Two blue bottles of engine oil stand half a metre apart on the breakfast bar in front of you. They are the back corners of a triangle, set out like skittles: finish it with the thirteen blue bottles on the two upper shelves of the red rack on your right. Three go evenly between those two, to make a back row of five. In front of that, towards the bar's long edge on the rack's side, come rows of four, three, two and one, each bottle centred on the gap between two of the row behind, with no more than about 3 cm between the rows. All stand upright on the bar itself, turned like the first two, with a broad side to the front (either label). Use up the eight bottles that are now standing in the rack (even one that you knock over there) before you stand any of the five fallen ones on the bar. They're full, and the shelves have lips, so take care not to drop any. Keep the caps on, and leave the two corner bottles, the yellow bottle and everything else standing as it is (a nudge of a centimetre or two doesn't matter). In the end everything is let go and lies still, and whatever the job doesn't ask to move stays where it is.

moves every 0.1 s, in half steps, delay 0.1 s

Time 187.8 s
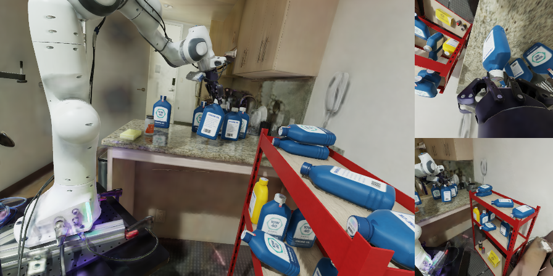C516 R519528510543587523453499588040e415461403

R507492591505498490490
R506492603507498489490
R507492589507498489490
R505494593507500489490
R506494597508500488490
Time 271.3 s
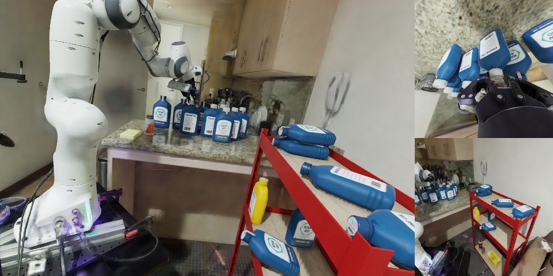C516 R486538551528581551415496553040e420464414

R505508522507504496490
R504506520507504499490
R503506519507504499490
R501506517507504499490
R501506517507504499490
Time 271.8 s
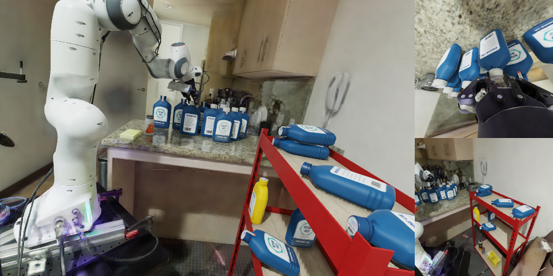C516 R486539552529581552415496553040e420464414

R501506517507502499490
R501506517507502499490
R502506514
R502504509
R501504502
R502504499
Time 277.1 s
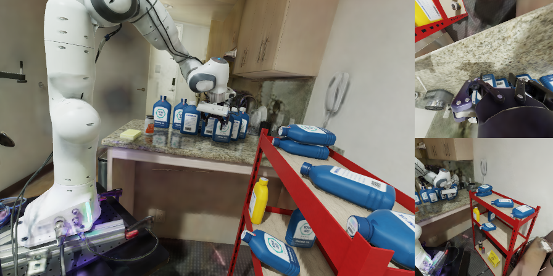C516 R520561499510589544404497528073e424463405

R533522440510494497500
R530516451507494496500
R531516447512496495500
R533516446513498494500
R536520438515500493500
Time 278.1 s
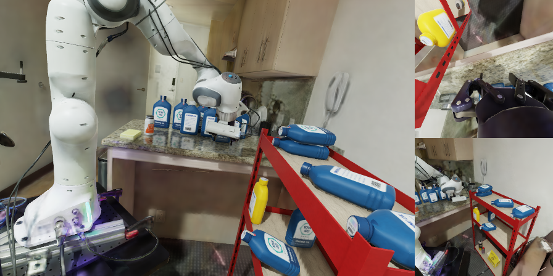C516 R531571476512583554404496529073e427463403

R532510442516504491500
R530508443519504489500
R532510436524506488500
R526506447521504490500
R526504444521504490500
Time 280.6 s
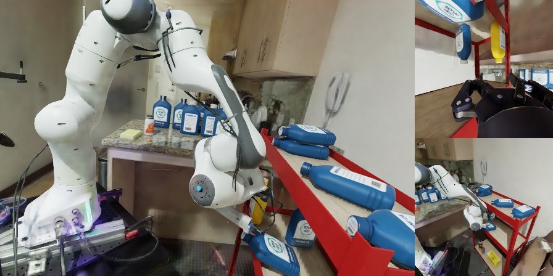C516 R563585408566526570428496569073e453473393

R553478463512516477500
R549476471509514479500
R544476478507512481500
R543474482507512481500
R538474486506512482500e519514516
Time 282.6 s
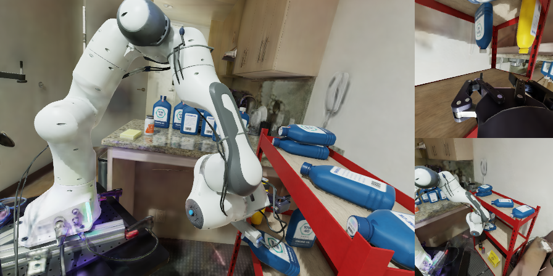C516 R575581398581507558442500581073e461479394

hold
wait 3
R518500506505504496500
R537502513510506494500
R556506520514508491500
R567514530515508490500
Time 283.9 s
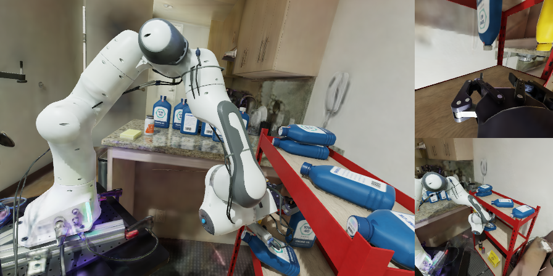C516 R589582404586493551448497586073e471489400

R573522530515506496500
R571526531515506496500
R571528531513506497500
R570532530512504498500
R569534528510504499500
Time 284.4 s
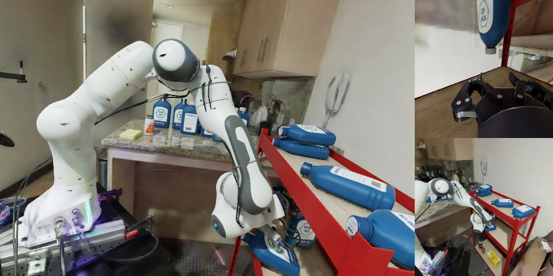C516 R602586410587485546452494588073e478499403

R566534525508504504500
R565534524507506505500
R561532522507506505500
R556532520505506506500
R551532517504506507500e520536486
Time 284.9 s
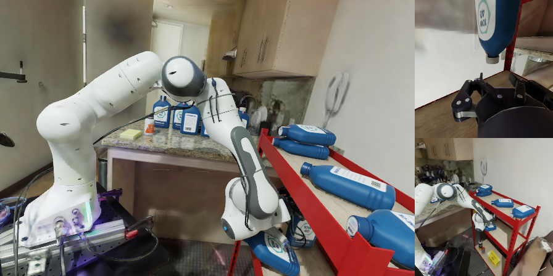C516 R610590414588483544454493589073e482506405

R549532514504506507500e516530481
R538522507502506506500
R534518500501508504500
R529518497501508504500
R527518498500506506500
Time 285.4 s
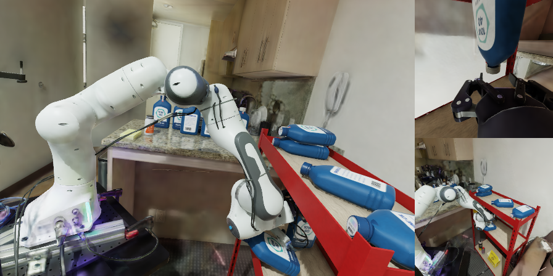C516 R616594418589484542456491589073e484511405

R526518499500506506500
R524518498500506506500e508512478
R524518498500506506500e508512475
R521516498501506504500
R517512496501504504500
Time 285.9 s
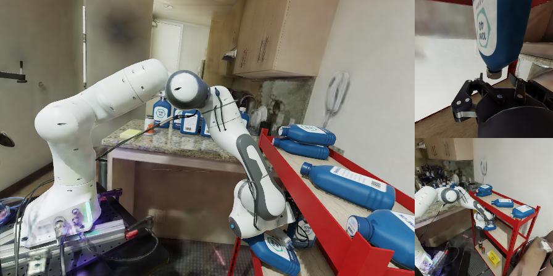C516 R619596419590485540458491590073e485513404

R513510494
R510508494
R509508495
R508508494500504506460
R506506495500502503460
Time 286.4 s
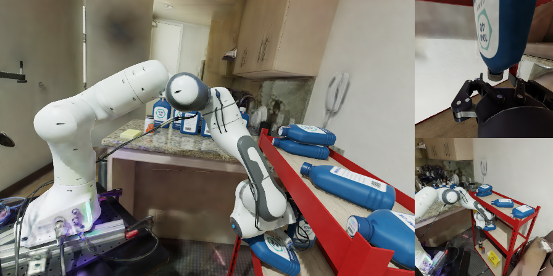C516 R621597418591486539459491591072e485514403

R503504497500502503460
R500502500498500501460
R498502501498500501460
R498502501498498501460
R497502500500498500460
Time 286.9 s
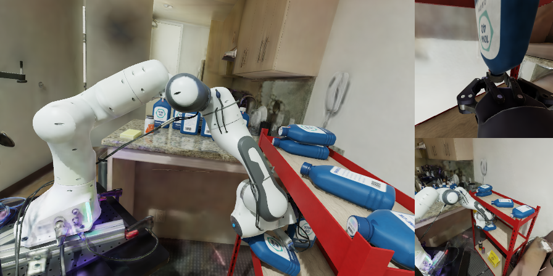C516 R621597418591486538461490591041e486514402

R497502500500498500460
R497502500500500500460
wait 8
R484492500502496499490
R470484499502494496490
R450472500502488496490
R433460499503484495490
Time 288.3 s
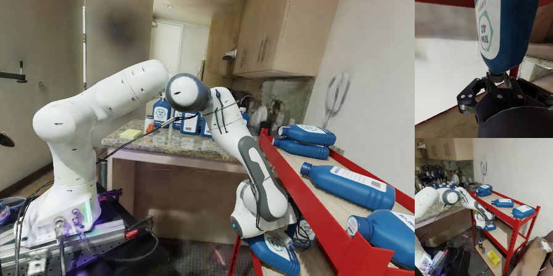C516 R621597419591486540459491591041e485514402

R417454494500482497490
R407450492499482498490
R401446492497482503490
R400442496495482504490
R401438500494482505490
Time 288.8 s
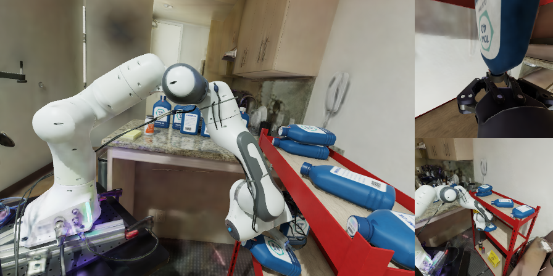C516 R609595420585488551448496585041e482507400

R402432505494482505490
R404426513494482508490e437406525
R406424519494482508490e432408531
R413414527494482508490
R418404536495482507490
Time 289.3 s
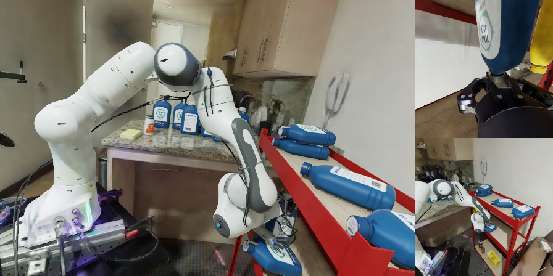C516 R593596420579501561439499579041e476496402

R422400535496484508490
R424402531495486510490
R420402529492486512490e403402512
R409406535490484513490e394402508
R401406544489482517490
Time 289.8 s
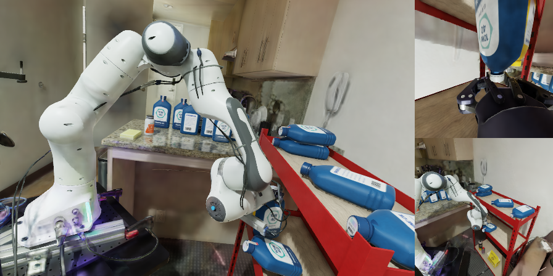C516 R581591424572514568431503572041e467485404

R396404554490480522490
R411410549496484519490
R409408551494486521490
R408408552491486521490
R427406541493490514490
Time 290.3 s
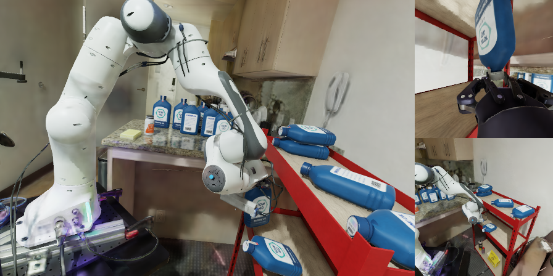C516 R567587431561532573423502564042e454475404

R433392541492490512490
R433384541489488512490
R444392537491490511490
R438384542486492512490
R431378548483492514490
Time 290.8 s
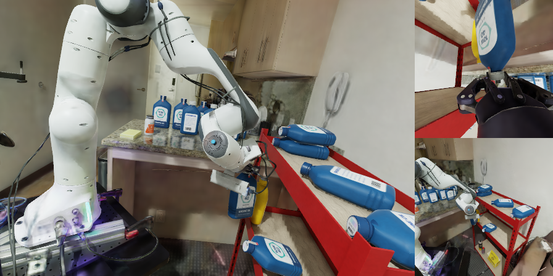C516 R554581437549549572417501556042e439467400

R423372555477492517490
R420362560476492518490
R442378546486498509490
R444378542486500509490
R439384539482500513490
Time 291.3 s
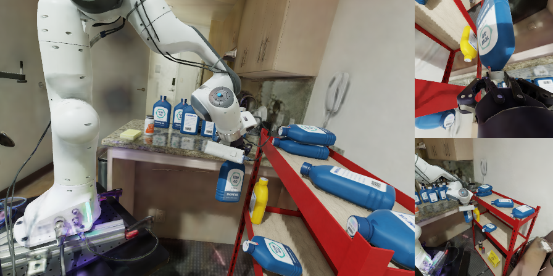C516 R542569445535569563412501548041e423462394

R433382541475498516490
R428374548472498516490
R427368546470498515490
R422370545469498516490
R426370539469500516490
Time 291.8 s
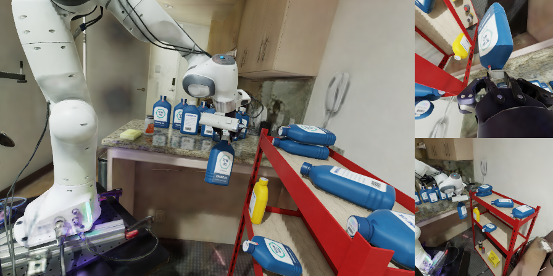C516 R527556455521586546409500541041e409461389

R431370540466500516490
R458394528478502511490
R482418515488506505490
R503440503497508500490
R509454495500508500490
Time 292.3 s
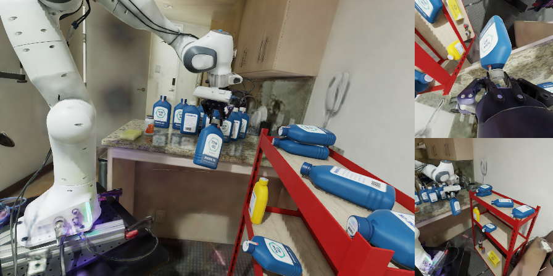C516 R517545460513594533408500538040e402461389

R509456498502506499490
R507454502502506499490
R507456505503506497490
R504466505
R500480503
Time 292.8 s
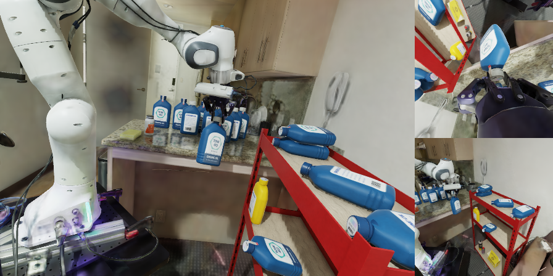C516 R519541459514594532409500541040e402461389

R496494501
R496502498
R497506500
R499506498
R499506498
R494490524
R489472552504500499490
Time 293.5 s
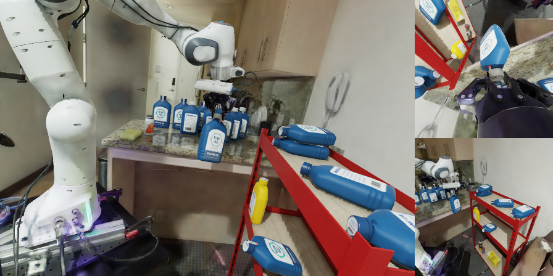C516 R519539460515593533409500542040e401461389

R485458575506502498490
R484446589509504498490
R485442597509504498490
R490454574510504499490
R492460577508506501490
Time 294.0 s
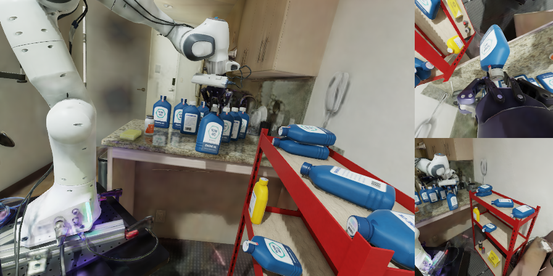C516 R515533471517593533410501543040e400461391

R493464582508508501490
R494464595508508501490
R497472584507506502490
R502480590507510502490
R505486595504514502490
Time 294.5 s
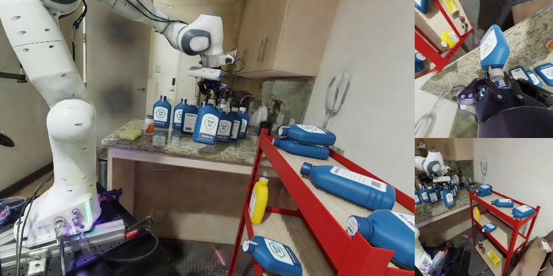C516 R511526485519592535412500548040e401461393

R507490607503518500490
R511492590503514500490
R511502593504518499490
R512510595504522502490
R511516603503526500490
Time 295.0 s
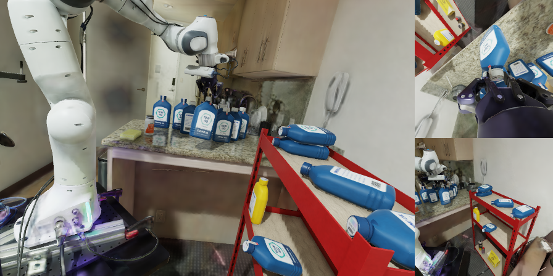C516 R508526497521592533417499556040e404461397

R512514589504520502490
R506510594510524497490
R502508595515528493490
R498504593517528489490
R487500593521528485490
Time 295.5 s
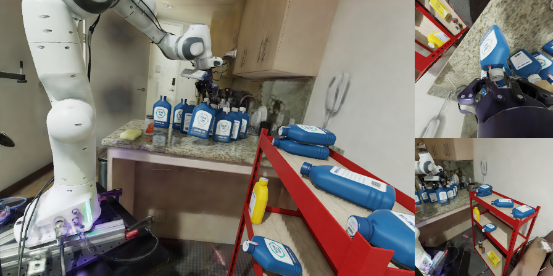C516 R506529512528591531428499569040e409461402

R480494591526528478490
R483496585527526477490
R485502578526522475490
R501518572520514483490
R516528565515506490490
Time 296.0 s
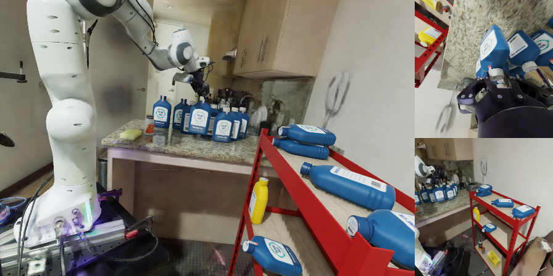C516 R501528527545582535440499580040e410461405

R526530559512502495490
R527532548509500498490
R524526540507498499490
R517522535507496499490
R513516531507496499490
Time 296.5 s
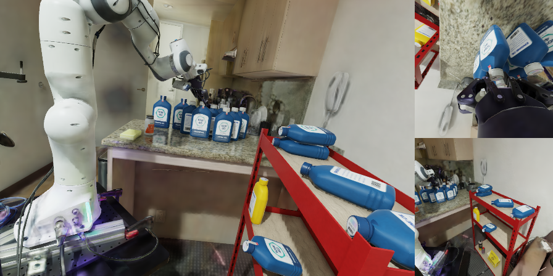C516 R503536533549580535443499582040e415462409

R510508528507496499490
R508506525507496499490
R507506523506496500490
R505508522506496500490
R505512522504496499490
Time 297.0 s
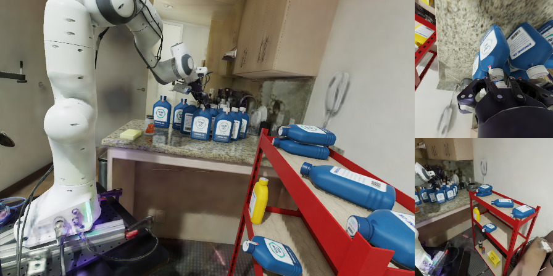C516 R504539534549580535444498583040e418463410

R505508522506496498490
R504506520506496500490
R503508519506494500490
R503508519504494502490
R503508519504494502490
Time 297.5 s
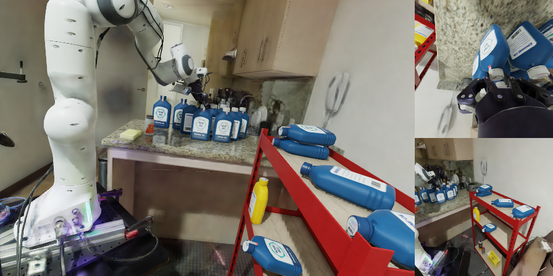C516 R504539534550579536444498583040e419463410

R501508517504494502490
R503508516504496502490
R502508512
R501508507
R498506504
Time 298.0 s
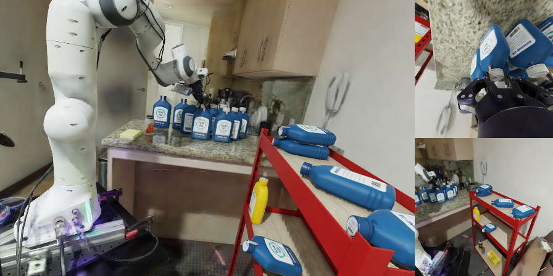C516 R505539536549578538443496582040e420463411

R497506500
R496506498
R496506498
R496506498
R496506498
R496506498
R496506498
R496506498
R497506497
R497506497
R497506497
R497506497
R497506497
R497506497498500501533
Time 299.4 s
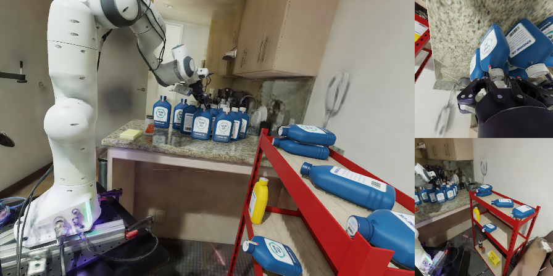C516 R505539537549578539442496581040e421463411

R497504497498500501533
R497502497498500501533
R499496496500500500526
R491468484499502498518
R480444473499502498509
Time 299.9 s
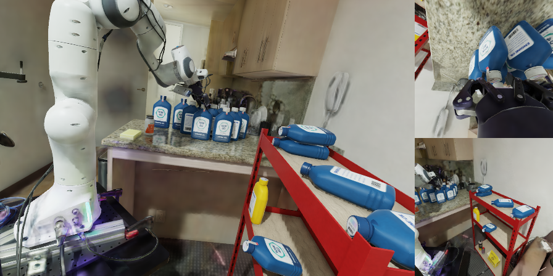C516 R504541538548579539441496581072e419463410

R478418443498506501500
R479400413496512501500
R502420391494518502500
R521448383494520502500
R535478384494522505500
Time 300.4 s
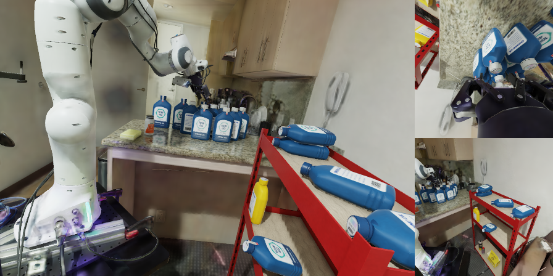C516 R502530530548580536444496583073e412462407

R530494409495518507500
R534500413495518507500
R539498412495518507500
R544496403494520508500
R535492418497518505500
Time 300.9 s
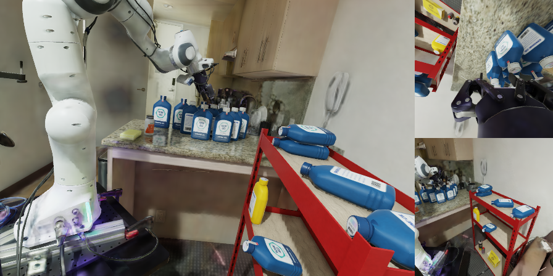C516 R510530515548583528453497588073e408461403

R535490415498518507500
R536492412496518508500
R539492401495520510500
R532490418497518505500
R532490418498518507500
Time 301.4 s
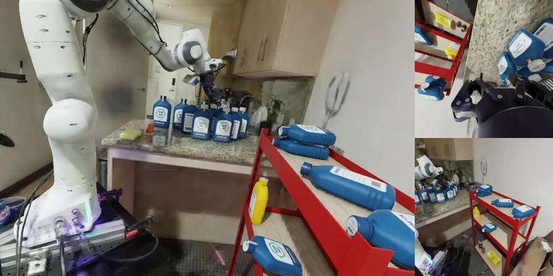C516 R518531502547586521463497593073e407461402

R533492415496520508500
R538494405498522510500
R531490422498518507500
R532488420499518508500
R534488419498518510500
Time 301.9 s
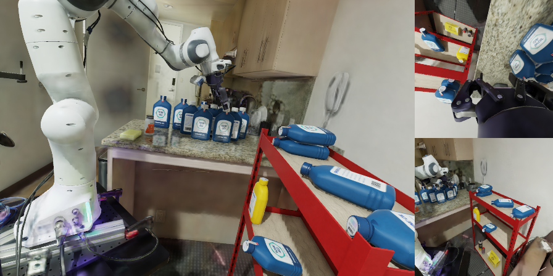C516 R526532488545588514473498596073e408461401

R539488410499520511500
R533484428499518508500
R536484428501518510500
R536486428501520510500
R542486420500522513500
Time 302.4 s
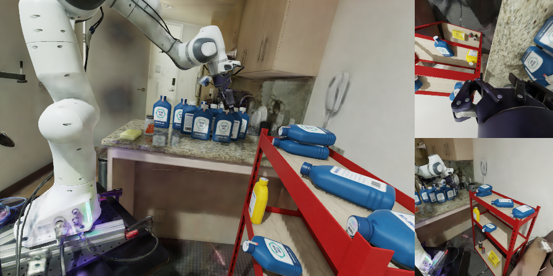C516 R533533473541591507484499599073e409461400

R537488435501518510500
R541488434502518512500
R543490433502518512500
R549492422503522513500
R542490438503518510500
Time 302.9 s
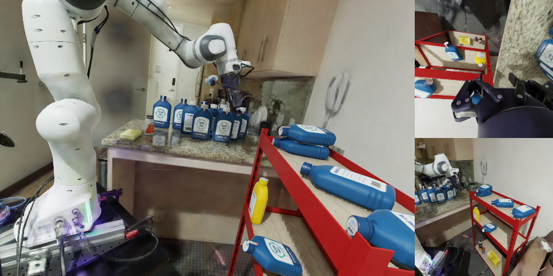C516 R539533461537593502494500600073e411461400

R544490437505518512500
R544490434503520513500
R548490423503522513500
R541488440503518510500
R542490435505520512500
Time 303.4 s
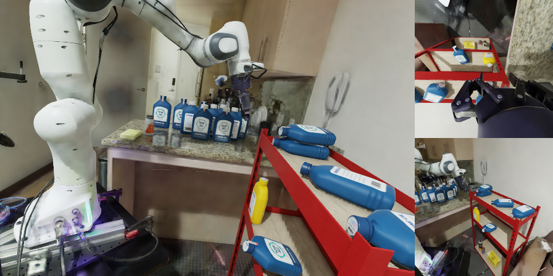C516 R547534446531595498507500600073e417461399

R543490433506522513500
R548490423504526515500
R539488438505522512500
R542488438506524510500
R542490435508526512500
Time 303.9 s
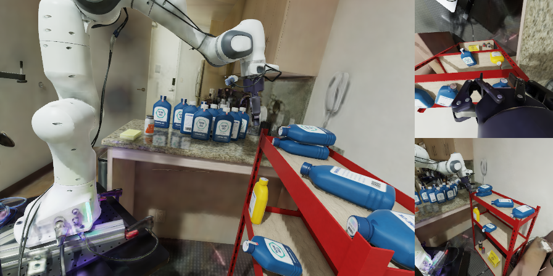C516 R553535435525597495517501599073e423462399

R546490424507528515500
R539488438508524512500
R542488435508526512500
R544490434509528511500
R546490424509530514500
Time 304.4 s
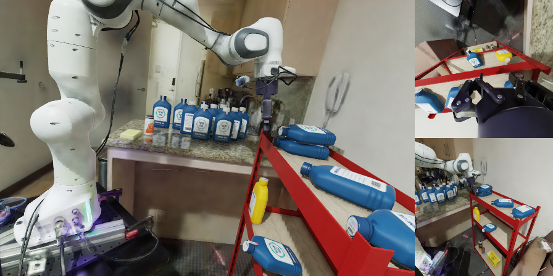C516 R560537421517598494529501596073e431464398

R541488440509526511500
R542488435509528511500
R544488434510530512500
R546488424510532512500
R542488438511526509500
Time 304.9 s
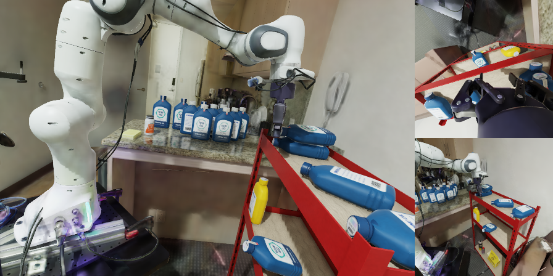C516 R566538408510599494541502591073e439466396

R544490434511528509500
R544490431512530511500
R546488427512532511500
R542486438511528509500
R539486444511526509500
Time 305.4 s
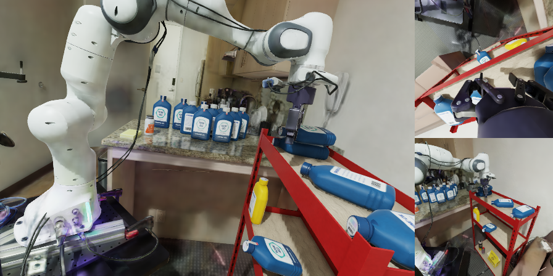C516 R572539395503600496553502585073e449471394

R534486453511524507500
R530486459511522507500e550534491
R529484463510520505500e546532492
R525484468508518504500
R522484476507514502500
